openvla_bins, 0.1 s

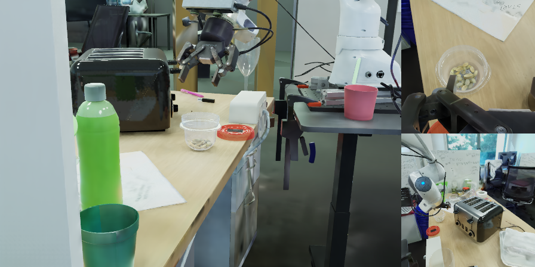R -9 -118 1082, -36 88 -31, -84 -15 52, 89. Camera 344, 0 -96 -29

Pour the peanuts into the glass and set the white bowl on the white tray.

128 128 128 128 128 128 255
